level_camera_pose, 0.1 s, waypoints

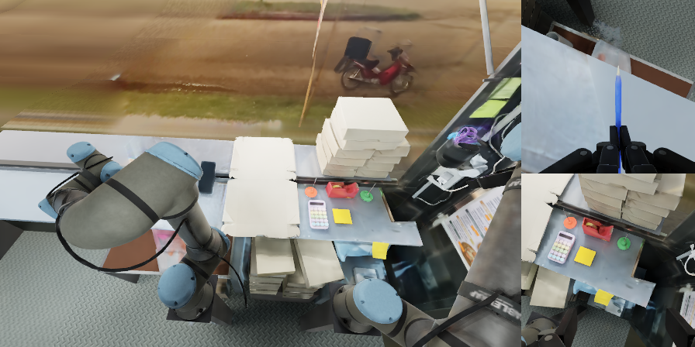R 580 436 325, -10 92 39, 95 -3 30, 87. L -587 798 488, 0 100 -1, -94 0 -35, 5. Camera 948, 0 78 62, 100 0 0
R645609331490592539595497530087 L353699372500600499406500465005

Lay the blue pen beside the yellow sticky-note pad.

L355698372500600500406500467000
